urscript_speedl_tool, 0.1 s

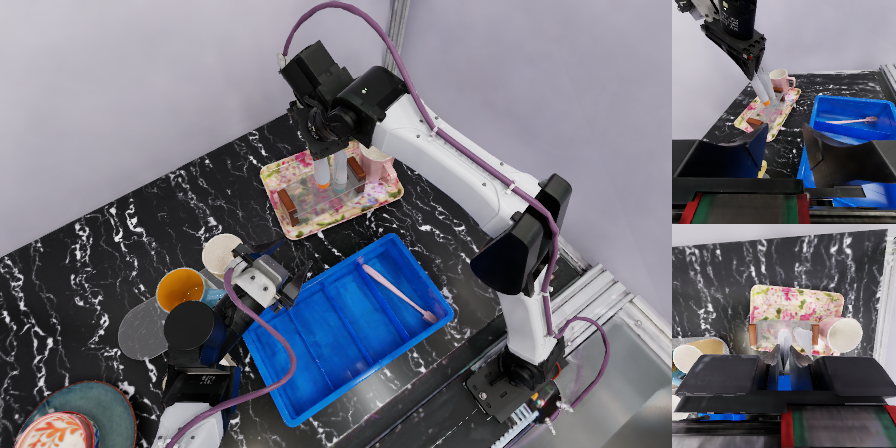R -33 553 414, -30 79 53, 87 -1 49, 13. L -70 555 206, 61 3 79, 78 18 -61, 56. Camera 757, 0 91 42, 100 0 0

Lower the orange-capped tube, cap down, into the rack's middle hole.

speedl(in_tool([-0.005, 0.001, 0.008, 0.00, 0.00, 0.00]), a=5) # right
rq_move(255) # right
speedl(in_tool([0.000, 0.000, 0.000, 0.00, 0.00, 0.00]), a=5) # left
rq_move(86) # left
